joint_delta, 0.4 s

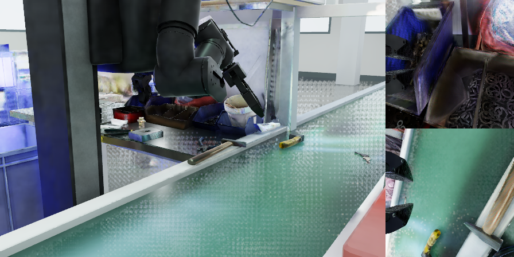R joints 26 -15 11 -145 114 -19 102, 270 -289 150, 32 -50 -81, 86 51 3, 38. L joints -42 60 -66 -97 -17 52 -42, 522 438 68, 42 23 -88, -88 -14 -46, 15. Camera -711 -795 364, 77 60 -24, 61 -79 0

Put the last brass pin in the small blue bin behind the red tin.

R500500500500500500500501 L492512501481496508485526
